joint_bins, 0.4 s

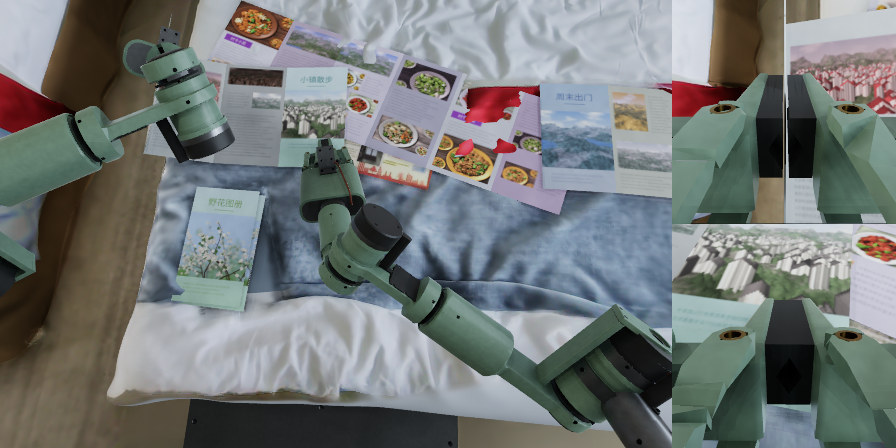R joints 147 -97 -132 -63 -3 65 53, 651 12 29, 80 17 -58, 20 -98 0, 0. L joints 15 86 -20 -53 -29 95 -51, 734 291 141, 51 47 -72, 2 -85 -53, 2. Camera 302 -70 734, 27 7 -96, 7 -100 -6

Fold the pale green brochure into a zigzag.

127 128 128 130 127 126 129 0 128 128 128 128 128 128 128 0
